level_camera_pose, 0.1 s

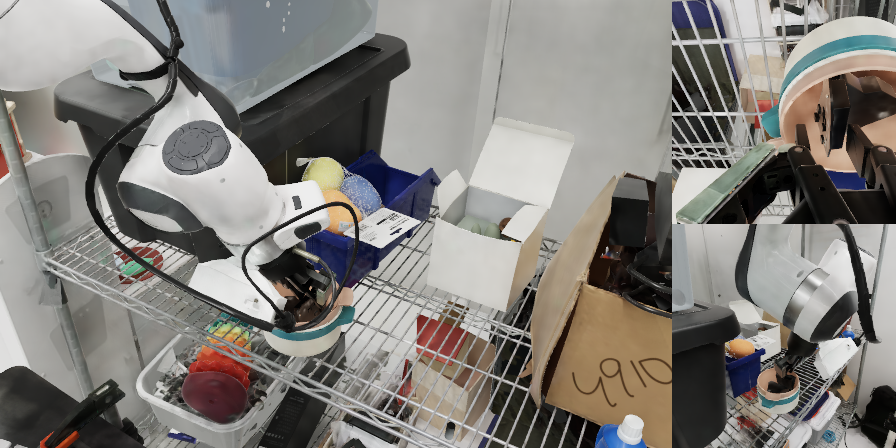R -37 578 689, 31 88 37, -82 5 57, 34. Camera 672, 0 55 83, 100 0 0
R491645422531588537418505557034

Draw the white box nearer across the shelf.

R489629416528588538420500560034
